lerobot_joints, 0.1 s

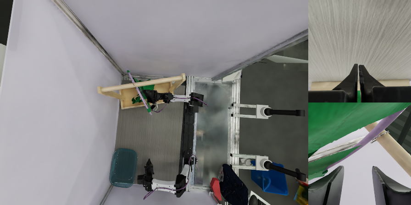R joints -5 96 56 80 -12 -97, 461 -342 438, 76 14 63, -64 16 75, 40. L joints 8 118 102 -74 14 -90, 402 286 111, 2 -23 -97, 99 13 -1, 0. Camera 388 -219 1258, 0 -6 -100, -100 -7 0
{"right_j1.pos": -4.6, "right_j2.pos": 96.1, "right_j3.pos": 56.3, "right_j4.pos": 79.9, "right_j5.pos": -11.7, "right_j6.pos": -96.7, "right_grip.pos": 45, "left_j1.pos": 8.3, "left_j2.pos": 118.2, "left_j3.pos": 101.6, "left_j4.pos": -73.5, "left_j5.pos": 13.6, "left_j6.pos": -89.6, "left_grip.pos": 0}

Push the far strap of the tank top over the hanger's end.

{"right_j1.pos": 0.7, "right_j2.pos": 83.4, "right_j3.pos": 52.2, "right_j4.pos": 63.7, "right_j5.pos": -7.3, "right_j6.pos": -96.8, "right_grip.pos": 45, "left_j1.pos": 8.3, "left_j2.pos": 118.2, "left_j3.pos": 101.6, "left_j4.pos": -73.5, "left_j5.pos": 13.6, "left_j6.pos": -89.6, "left_grip.pos": 0}
